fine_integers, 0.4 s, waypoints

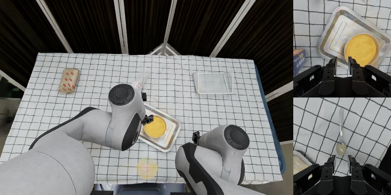R 300 -234 87, 0 0 -100, -93 -37 1, 26. L 399 28 131, 1 -15 -99, 4 -99 15, 24. Camera 226 23 843, 39 -3 -92, 3 -100 4
30014,-23394,8723,26004,-17549,-43,2585,39923,2823,13081,29889,669,132,2395

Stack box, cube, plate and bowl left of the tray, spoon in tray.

30026,-23393,8732,26018,-17530,-50,2560,40367,1274,11729,29982,292,-24,2412
